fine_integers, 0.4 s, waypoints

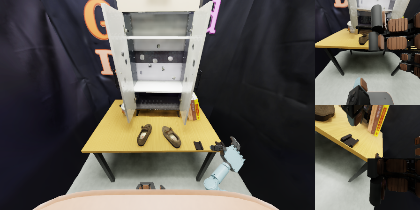R 473 -437 121, 66 24 -71, -25 96 10, 145, tips -79 -43 124, -125 -204 92, -101 -217 86, -14 -82 62, 5 -92 53. L 197 57 146, 64 37 -67, 55 -83 6, 108, tips -77 59 117, -101 179 109, -77 193 105, -12 83 61, 8 92 53. Base. Camera 53 -1 755, 83 0 -56, 0 -100 0
47250,-43662,12084,-2514,23638,2398,14471,-7875,-4264,12366,-12550,-20394,9152,-10069,-21743,8598,-1416,-8165,6172,547,-9189,5279,19745,5658,14593,-25930,-8199,-11774,10807,-7749,5891,11683,-10124,17930,10898,-7716,19252,10519,-1213,8250,6099,825,9172,5271,0,0,0

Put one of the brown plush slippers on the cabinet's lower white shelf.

47295,-43595,12096,-2537,23630,2420,14471,-7872,-4263,12366,-12549,-20394,9153,-10068,-21742,8599,-1416,-8165,6172,547,-9190,5282,19678,5685,14537,-25919,-8169,-11762,10766,-7761,5844,11703,-10129,17942,10893,-7722,19267,10513,-1213,8249,6095,825,9171,5266,1740,-828,-29
